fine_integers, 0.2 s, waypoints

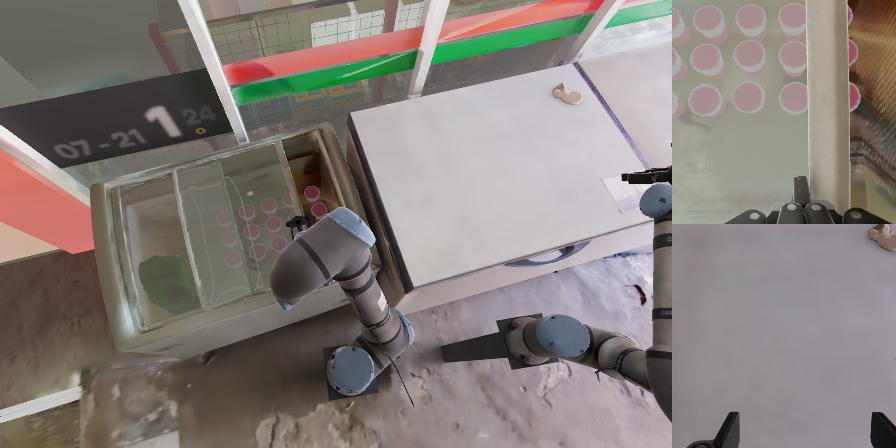R 378 -554 971, 50 3 -86, 4 -100 -2, 87. L 494 407 482, 34 6 -94, 16 -99 0, 0. Camera 3 350 1839, 38 -6 -92, -15 -99 0
37814,-55449,97079,-30054,-521,-8154,8713,49367,40742,48158,-30559,-2425,-5410,0

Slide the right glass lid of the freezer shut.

37820,-55448,97103,-30054,-522,-8152,8724,50691,31445,48054,-30582,-2429,-5379,0
